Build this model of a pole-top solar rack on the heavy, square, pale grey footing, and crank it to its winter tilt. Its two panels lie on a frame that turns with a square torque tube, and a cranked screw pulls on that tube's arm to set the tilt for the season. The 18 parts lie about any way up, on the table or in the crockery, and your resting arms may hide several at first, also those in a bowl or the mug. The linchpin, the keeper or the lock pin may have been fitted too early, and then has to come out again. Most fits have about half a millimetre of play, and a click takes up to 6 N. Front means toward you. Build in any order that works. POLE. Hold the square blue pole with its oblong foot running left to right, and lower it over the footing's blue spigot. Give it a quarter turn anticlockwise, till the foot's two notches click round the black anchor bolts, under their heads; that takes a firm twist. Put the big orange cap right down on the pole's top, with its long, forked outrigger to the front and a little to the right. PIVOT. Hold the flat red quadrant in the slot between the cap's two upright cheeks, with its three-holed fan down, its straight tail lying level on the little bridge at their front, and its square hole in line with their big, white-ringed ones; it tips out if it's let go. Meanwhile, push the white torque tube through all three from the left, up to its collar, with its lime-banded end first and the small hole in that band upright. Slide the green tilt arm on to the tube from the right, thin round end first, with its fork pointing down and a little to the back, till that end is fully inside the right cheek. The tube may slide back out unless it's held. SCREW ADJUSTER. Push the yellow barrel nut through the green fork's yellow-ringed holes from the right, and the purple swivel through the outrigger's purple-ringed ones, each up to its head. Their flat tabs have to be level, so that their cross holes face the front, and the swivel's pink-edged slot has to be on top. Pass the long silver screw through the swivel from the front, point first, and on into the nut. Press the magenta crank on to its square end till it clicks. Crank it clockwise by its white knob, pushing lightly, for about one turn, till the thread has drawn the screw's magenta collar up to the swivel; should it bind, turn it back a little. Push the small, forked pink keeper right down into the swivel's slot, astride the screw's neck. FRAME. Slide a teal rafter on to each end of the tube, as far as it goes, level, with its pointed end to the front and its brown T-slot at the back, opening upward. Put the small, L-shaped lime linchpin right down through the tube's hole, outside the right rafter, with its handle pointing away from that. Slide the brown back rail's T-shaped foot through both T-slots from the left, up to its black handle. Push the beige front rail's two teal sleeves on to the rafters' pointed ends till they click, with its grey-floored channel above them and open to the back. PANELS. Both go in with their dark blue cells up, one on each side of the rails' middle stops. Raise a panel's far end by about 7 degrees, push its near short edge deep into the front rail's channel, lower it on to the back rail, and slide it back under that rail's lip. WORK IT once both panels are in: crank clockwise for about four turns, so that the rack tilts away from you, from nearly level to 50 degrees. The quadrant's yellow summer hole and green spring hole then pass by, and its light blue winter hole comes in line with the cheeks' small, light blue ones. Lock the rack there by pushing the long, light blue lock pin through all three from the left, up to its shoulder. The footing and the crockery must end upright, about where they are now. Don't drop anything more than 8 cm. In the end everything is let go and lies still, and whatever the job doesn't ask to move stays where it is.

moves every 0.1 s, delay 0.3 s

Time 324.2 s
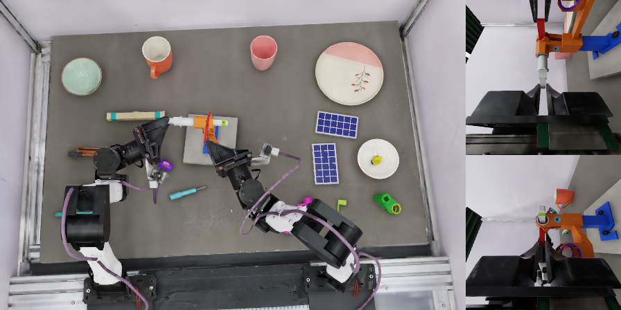C575 R481818344460500592500600501013 L455818358589494545505600504013

L498498499502493502490
L498499499502493502490
L498499499502494502490
L497499499502494501490
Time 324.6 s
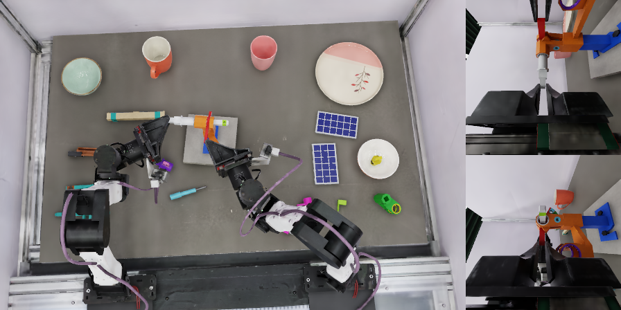C575 R481817344460500592500600501013 L455817358589496546503600503013

L497500499503495501490
L498500499503495501490
L497500499503495501490
L497500499503495501490
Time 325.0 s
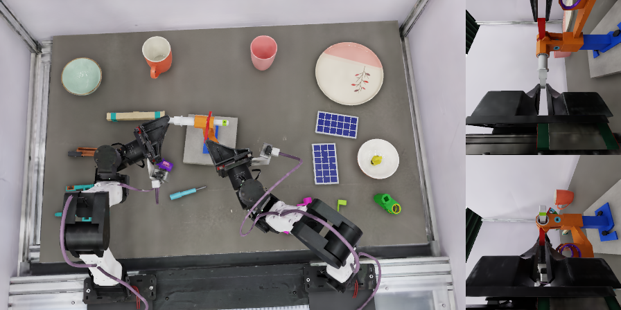C575 R482817344460500592500600501013 L455817358588496547502600503013

L498499500503497501490
L498499500502498501490
L499499501
hold
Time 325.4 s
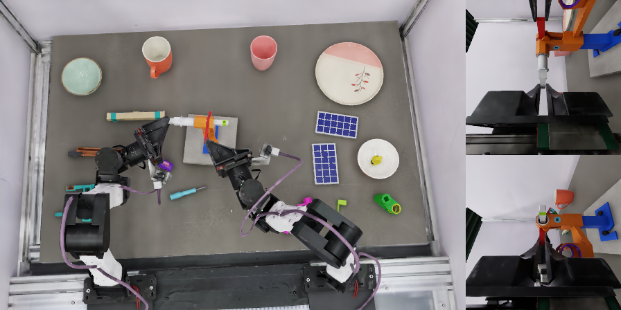C575 R481818344460500592500600500013 L455818357586496550502600504013

hold
hold
L499501501
L499501501498499500490
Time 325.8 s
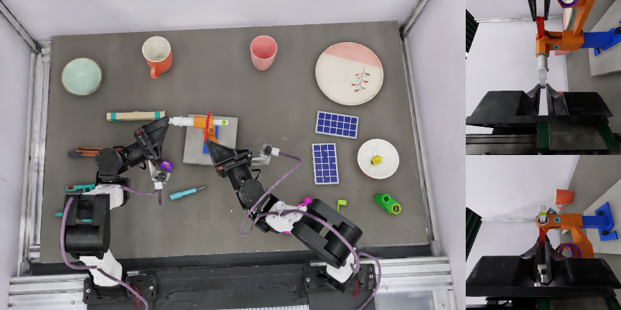C575 R481818344460500592500600500012 L455817357586496551501600505012

L499501501497498500490
L499502501497498500490
L499501501497498500490
L500500501497499500490
L500500500497499500490
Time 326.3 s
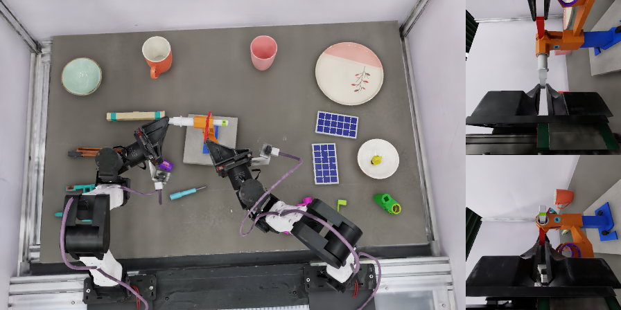C575 R481818344460500591501600501012 L455817357586497552501600505012

L500501500497499499490
L500501500497500499490
hold
hold
